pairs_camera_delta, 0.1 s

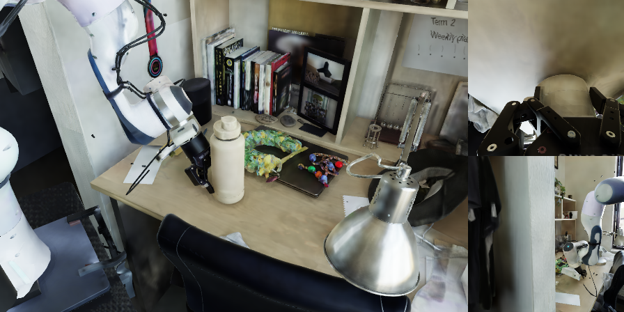R -42 82 1016, 51 82 24, 55 -53 64, 76. Camera 683, 0 -81 -58

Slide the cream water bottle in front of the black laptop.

position x=+1 y=+4 z=-17 rotation rx=+0.5 ry=+0.2 rz=+0.8 grip=+1
